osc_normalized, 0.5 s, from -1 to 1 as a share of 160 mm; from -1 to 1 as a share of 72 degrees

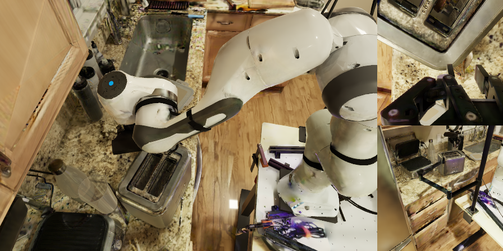R 579 12 239, 2 -21 -98, 94 34 -6, 34. Camera 328 399 934, 13 -56 -82, -97 -23 0

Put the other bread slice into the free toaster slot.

[0.163, -0.344, -0.136, 0.071, 0.049, 0.428, 0.23]
